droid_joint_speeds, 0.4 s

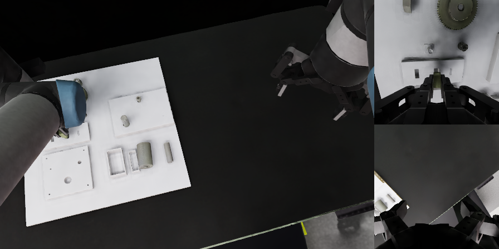R joints -205 -117 116 -90 -89 17, 334 -251 306, 1 1 -100, -67 -74 -2, 85. L joints -193 -69 110 -124 -102 -11, 524 218 53, -16 -17 -97, 0 -99 17, 11. Camera 149 4 760, 40 -11 -91, -26 -96 0

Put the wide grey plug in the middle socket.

[0.00, 0.00, 0.00, 0.00, 0.00, 0.00, 0.00, -0.01, 0.01, 0.01, -0.03, 0.00, -0.01, 1.00]
